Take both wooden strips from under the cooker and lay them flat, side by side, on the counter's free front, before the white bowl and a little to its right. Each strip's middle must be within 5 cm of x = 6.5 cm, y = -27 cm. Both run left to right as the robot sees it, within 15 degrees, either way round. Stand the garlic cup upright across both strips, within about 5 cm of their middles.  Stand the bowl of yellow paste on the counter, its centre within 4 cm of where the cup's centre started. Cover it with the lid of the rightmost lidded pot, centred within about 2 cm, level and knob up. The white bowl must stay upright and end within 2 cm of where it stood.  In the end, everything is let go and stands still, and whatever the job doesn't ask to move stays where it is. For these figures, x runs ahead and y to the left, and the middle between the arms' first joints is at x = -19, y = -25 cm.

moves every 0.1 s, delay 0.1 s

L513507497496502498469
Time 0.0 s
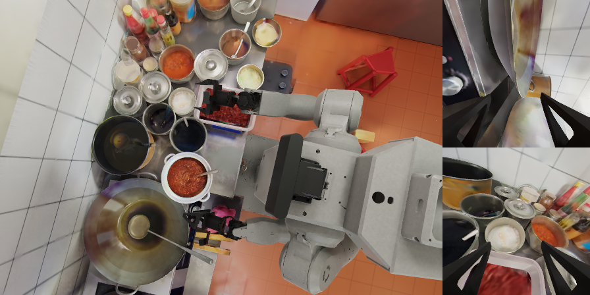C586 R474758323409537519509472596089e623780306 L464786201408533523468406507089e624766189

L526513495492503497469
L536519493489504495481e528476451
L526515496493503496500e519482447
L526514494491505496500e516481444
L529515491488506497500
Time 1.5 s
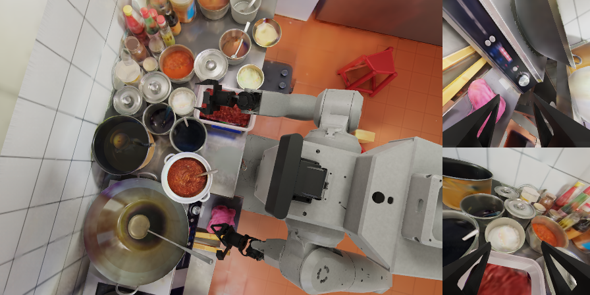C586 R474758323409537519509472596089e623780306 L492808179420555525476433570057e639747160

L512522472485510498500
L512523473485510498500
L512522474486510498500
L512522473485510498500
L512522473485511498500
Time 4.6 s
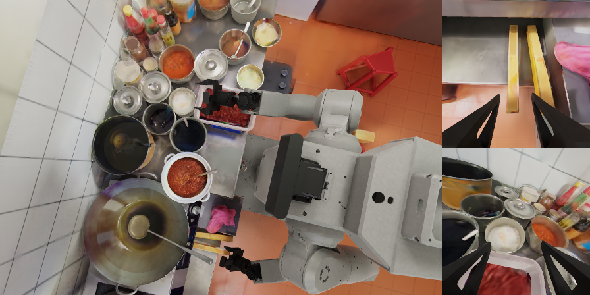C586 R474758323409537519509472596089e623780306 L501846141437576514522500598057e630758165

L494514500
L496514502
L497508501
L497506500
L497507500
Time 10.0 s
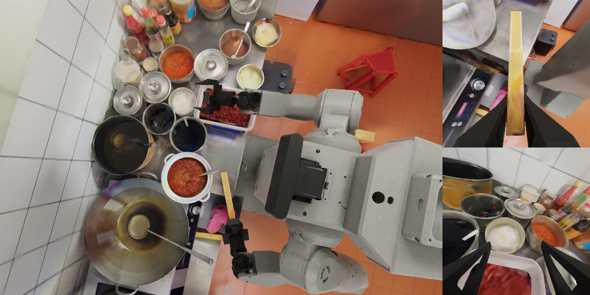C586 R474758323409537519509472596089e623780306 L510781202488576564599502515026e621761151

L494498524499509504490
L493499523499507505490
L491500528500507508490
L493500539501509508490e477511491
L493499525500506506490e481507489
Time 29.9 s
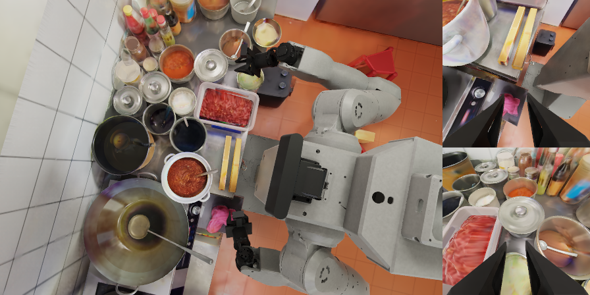C586 R518759355422563505512506599033e658754316 L515776202487577562599503517040e624755142

R517509509497498496500 L504498495501497498500
R514506509497498498500 L502498501
R515505510497498497500 L501498501
R513507510498499497500
R509505506498499498500e502499498 Le501504509
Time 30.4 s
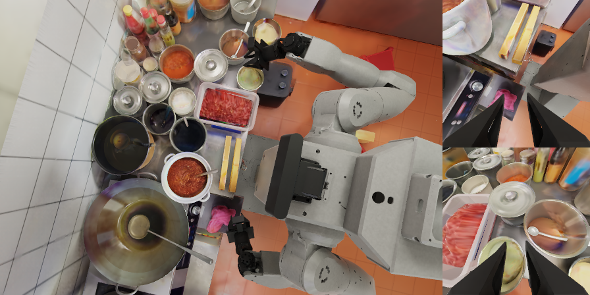C586 R525763360425567500510511599033e664746318 L516776201487577562598500520040e627754146

R507503505498499499500e499503495 Le501504510
R507502505
R507502506499500499500
R507503505
R507503505499500498500e499503497
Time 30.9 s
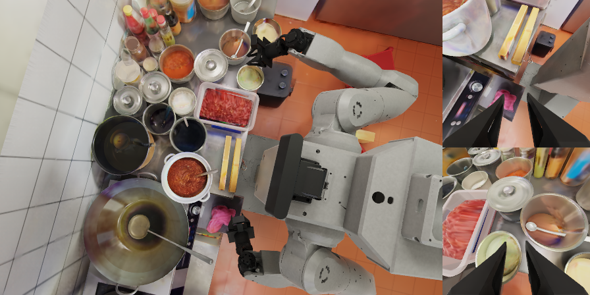C586 R528764362426568497508513599033e665746318 L516775201488577563598500519040e627755148

R505502503e497507494
R501500502
hold
hold
hold
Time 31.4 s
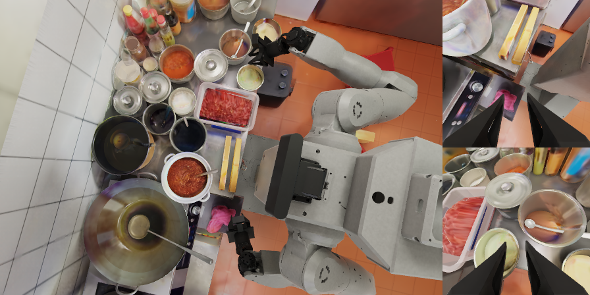C586 R529764362427569496508514599033e664747315 L516775201487577563598500519040e627755148

hold
R504513499499504499500
R506523498499507497500
R507525498499508497500
R502519497499504499500
R498515499
R497513500e494509493
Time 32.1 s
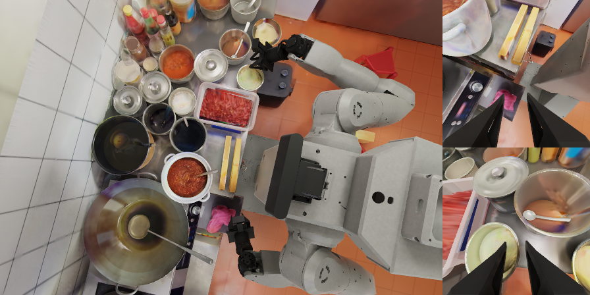C586 R531774362429571501516515598033e664750309 L516775201487577563598500519040e627755148

R497507500e494509494
R497505499
R498506498
R498508498
R498508499
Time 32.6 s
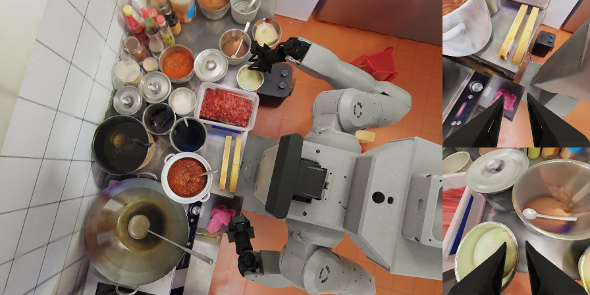C586 R530777362429571501516514598033e662752307 L516775201488577563598500519040e627755148

R497508499
R498507500e495508494
R499504500e495507494
hold
hold
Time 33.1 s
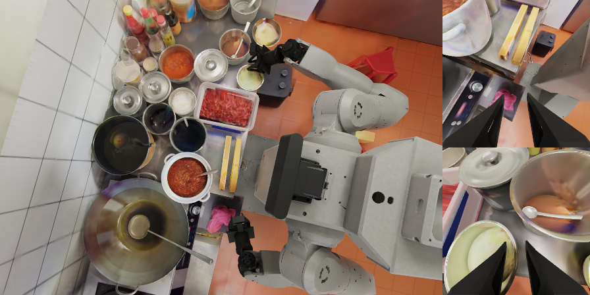C586 R530780362430571502517513598033e661754306 L516775201488577563598500519040e627755148

hold
hold
R499500499500500500466
R499499498500500500466
R499500498500500500480
R500500499500500500491
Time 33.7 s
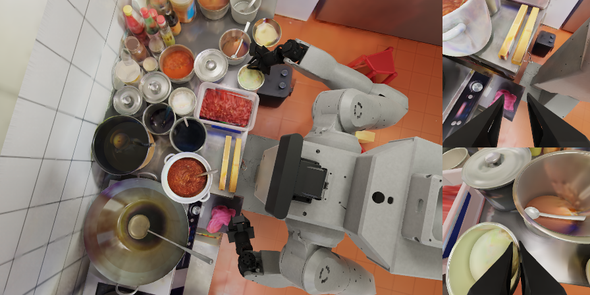C586 R529780361429571502516514598010e661753308 L516775201487577563598500519040e627755148

R498477498500496500491
R497454498500493500491e504486533
R492441498501486500491e507471557
R488442496502480501491
R487450486500476499491e501460570
